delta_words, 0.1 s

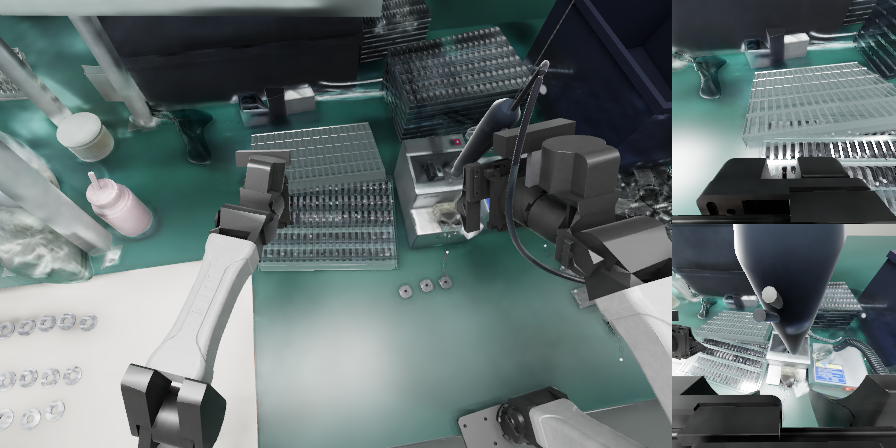R 233 542 284, -22 64 74, 96 2 27, 74. L -123 718 350, -2 75 66, 100 0 2, 5. Camera 788, 0 91 41, 100 0 0

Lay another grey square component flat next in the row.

R tipaway 0 L right 14 up 64 near 7 tipaway 6 ccw 1 tipright 3 close 5
